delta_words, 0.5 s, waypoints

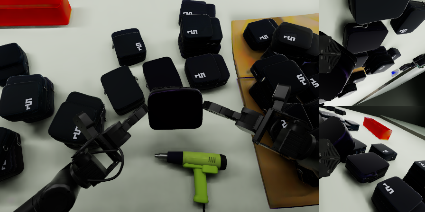R 158 601 256, -70 47 55, 56 83 1, 0. L -50 605 247, 53 40 75, 60 -80 0, 0. Camera 779, 0 92 39, 100 0 0

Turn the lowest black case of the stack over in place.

R right 83 up 11 away 43 tipnear 30 cw 11 tipleft 10 L right 100 up 15 away 20 tipnear 25 ccw 18 tipright 20
